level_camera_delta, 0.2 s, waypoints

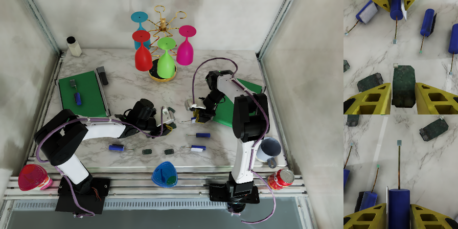R 140 878 479, -45 85 -27, -25 17 95, 22. L 14 870 433, 77 60 22, 28 -1 -96, 23. Camera 946, 3 87 49, 100 -3 0

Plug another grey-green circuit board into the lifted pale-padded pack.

R497502500501499503478 L500500500500500500477
